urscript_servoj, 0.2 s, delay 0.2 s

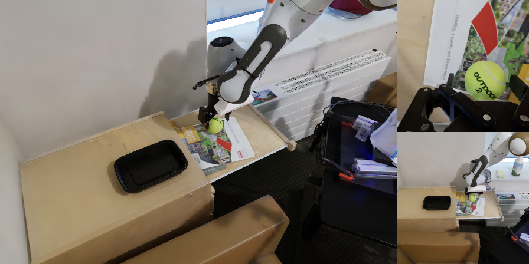R joints 18 42 -13 -115 19 155 29, 585 44 7, 0 -1 -100, 64 77 -1, 88. Camera 376 780 762, 25 -64 -72, -93 -36 0
servoj([0.3214, 0.7345, -0.2188, -2.0010, 0.3329, 2.6998, 0.5137])
rq_move(4)

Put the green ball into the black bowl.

servoj([0.2992, 0.7879, -0.2018, -1.9428, 0.3433, 2.7016, 0.5053])
